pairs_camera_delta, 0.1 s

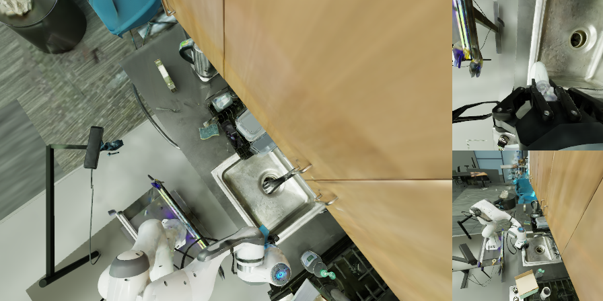R 178 429 1025, 1 10 99, 75 -66 6, 33. Camera 1367, 1 -14 -99

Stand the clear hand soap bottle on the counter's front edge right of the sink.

position x=+54 y=+66 z=-4 rotation rx=-2.1 ry=+0.4 rz=+7.5 grip=-33
